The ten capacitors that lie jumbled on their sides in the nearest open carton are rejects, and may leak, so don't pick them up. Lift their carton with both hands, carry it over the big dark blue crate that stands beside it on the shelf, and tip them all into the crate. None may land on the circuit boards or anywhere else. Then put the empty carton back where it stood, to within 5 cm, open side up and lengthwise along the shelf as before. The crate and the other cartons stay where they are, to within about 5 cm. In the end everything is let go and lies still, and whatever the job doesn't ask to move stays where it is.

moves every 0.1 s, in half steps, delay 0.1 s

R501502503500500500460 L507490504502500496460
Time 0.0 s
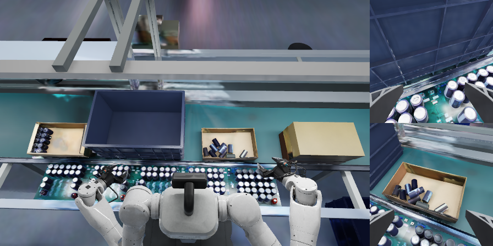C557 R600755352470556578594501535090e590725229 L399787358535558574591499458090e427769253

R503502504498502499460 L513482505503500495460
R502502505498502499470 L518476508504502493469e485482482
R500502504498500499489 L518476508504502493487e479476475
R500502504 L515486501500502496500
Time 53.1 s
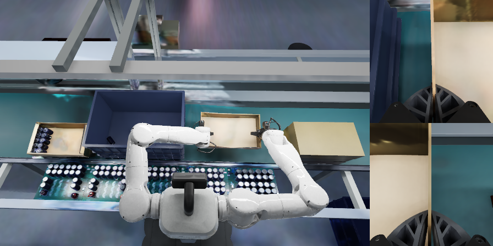C557 R612780412504576565600499495003e620715294 L519781415504581559600500493003e445698361

R504526502497500501498 L507532495496500500498
R504528502 L507532492
R504516502 L506520494e503524504
R504516502497498501498 L506522494496500500498e503526504
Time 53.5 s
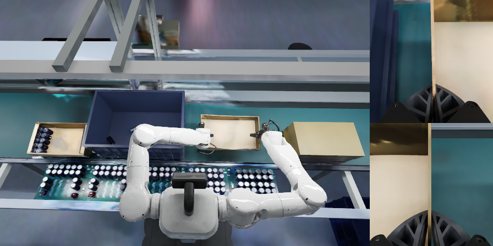C557 R612786412504577564600500495003e620717296 L520786415503582558600500494003e446701362

R505522503 L508526493
R504528502497500501498 L506532494495500502498
R504528502 L506532494
R504526502497500501498 L507532492496500500498
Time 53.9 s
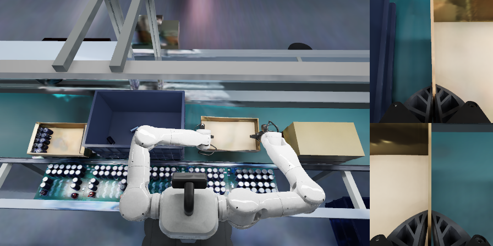C557 R613791412503578562600500495003e619718298 L520791415503583556600501494003e447705362

R504526502496498500498 L507532492
R504526502 L507532492496500500498
R504528502 L506532494496500500498
R502518501e499496511 L505522496
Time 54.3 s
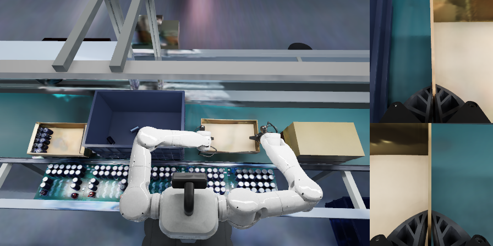C557 R613798412503580560600500496003e619719300 L521798414503584553600500495003e449709362

R504516502497500501498e498496512 L506522494496500500498
R505522503 L507526495
R504526502496500500498 L507532492496500500498e505532498
R504526502 L507532492496500500498e505532498
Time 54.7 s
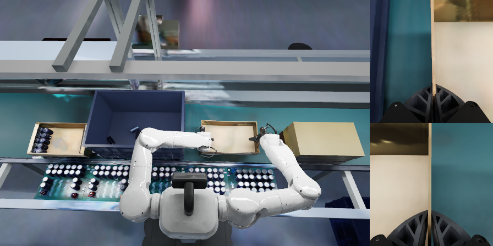C557 R614802412502581559600500496003e618720302 L521802414503585552600500495003e450711362

R504528502497498501498 L505532491496498500498
R504528502 L507532492495498502498
R505528503497500501498 L507532492
R503526504 L504532493496500500498
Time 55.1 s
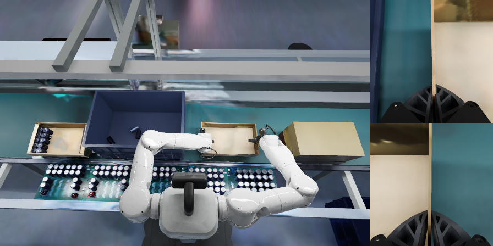C557 R614808412502582557600500497003e617721304 L522808413502587550600500496003e451716362

R501516503 L504522493
R503514504498500499498 L506520494
R503516504 L505522496496500500498
R504518502 L506524494
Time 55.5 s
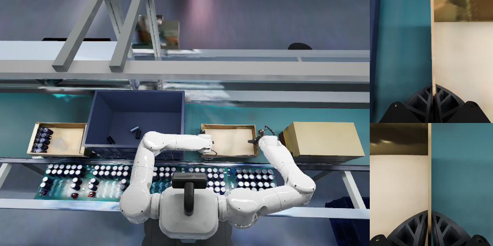C557 R615812412502583555600500497003e617723306 L522812413502587549600500496003e453719361

R504516502497498501498 L504520493
R503514504 L505520491
R503514504 L506518494497500501498e502522496
R504512502 L505516496e502520496
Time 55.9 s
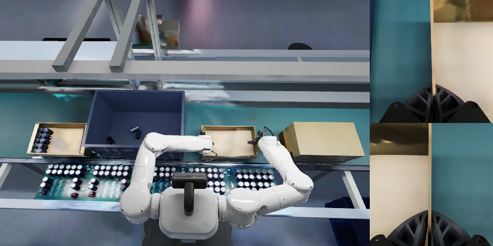C557 R615816412501584554600500498003e616724308 L523816412502588548600500496003e454721361

R502510501 L504516493
R501508503500500500498 L503514495496500500498
R503508504 L503512495
R503506504 L503512495
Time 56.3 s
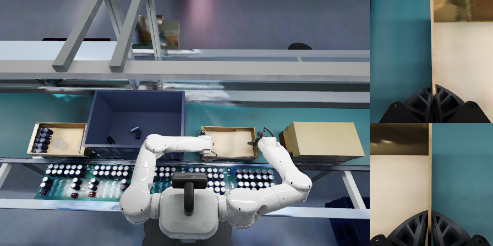C557 R615818412501585553600500498003e615725309 L523818412501589546600500496003e454724360

R503506504500500500498 L504512493
R501504503 L504510493
R501504503 L503510495
R503504504 L505510496
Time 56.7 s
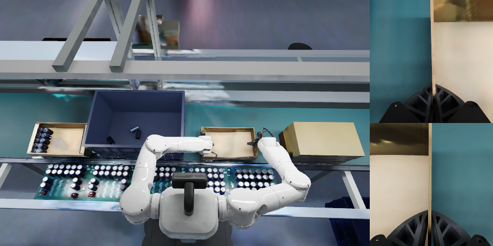C557 R615820412501585553600499499003e615726310 L523820412501589546600500497003e455725360

R503504504500500500498 L505510496498500499498
R503504504 L505508496
R501506503 L505508496
R502506501 L505510496
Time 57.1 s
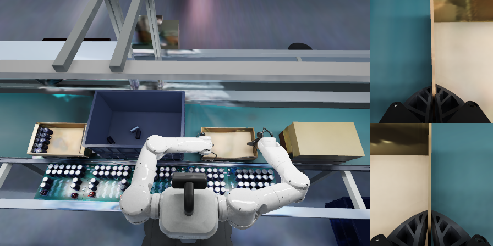C557 R616821413501585552600499499003e614726311 L523821412501589545600500497003e455726360

R504506502498500499498 L503510495497500501498
R504506502 L504510493
R502506501 L504508493
L504508493
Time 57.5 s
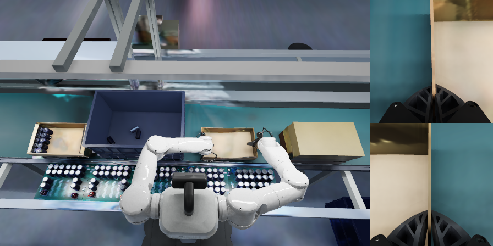C557 R616822413501585552600499499003e614727312 L523822412501589545600500497003e456726360

L503506495
L503506495
L503506495
L503506495
L504506493
L504506493
L503506495
R501500498499500502540 L502504492498500499540
R501500498499500502540 L502504492498500499540
R505494498500502500532 L501500494498500499532
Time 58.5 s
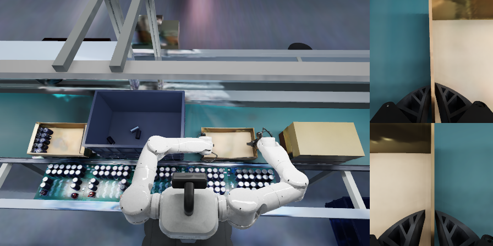C557 R615822413501586552600500499024e614727312 L524822412501589545600500497023e456726360

R504490497500500500511 L500496496498500499513
R502462492 L500466488
R501434487 L498438483
R503402481 L500408479
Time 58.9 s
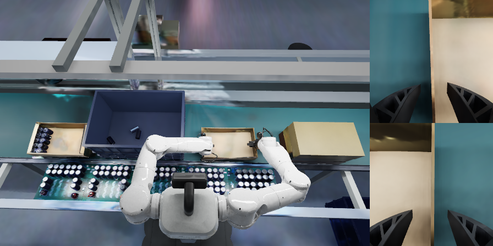C557 R615819411501586551600499500045e615725309 L524819409502590544600500496045e454724360

R502386476 L500392475
R502390480 L501394478e471460507
R501402482 L499404481e476468503
R501444489 L500448488
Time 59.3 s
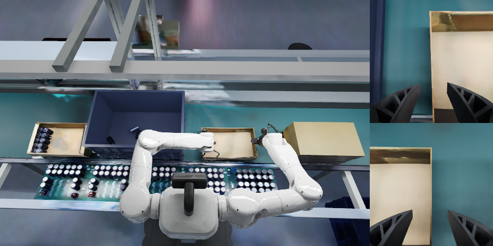C557 R615799406501586550600500499045e619718300 L523799405501590544600500497045e449715362

R503476499 L502482496
hold
hold
hold
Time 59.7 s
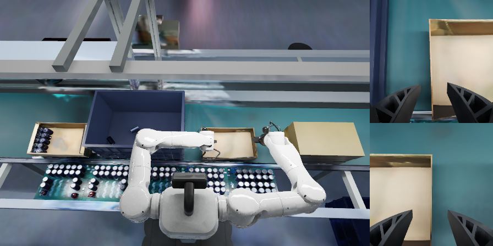C557 R615794405501586551600500500045e619716297 L524794404502589545600499496045e447713362

hold
hold
hold
hold
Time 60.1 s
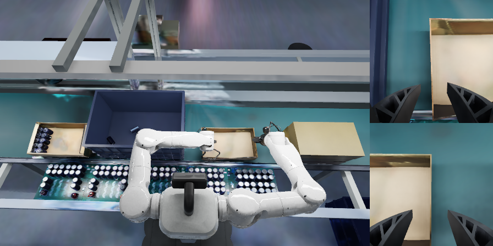C557 R615794405501586551600500499045e619716297 L524794404502590544600500497045e447713362

hold
hold
hold
hold
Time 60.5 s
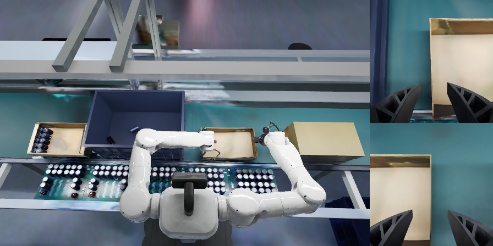C557 R615794405501586551600500499045e619716297 L524794404502590544600500497045e447713362

hold
hold
hold
hold
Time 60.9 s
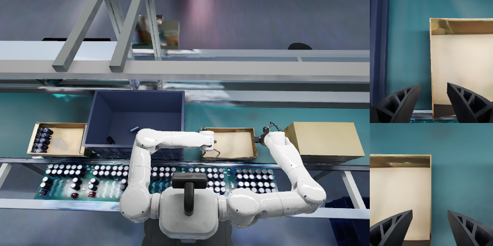C557 R615794405501586551600500499045e619716297 L524794404502590544600500497045e447713362

done
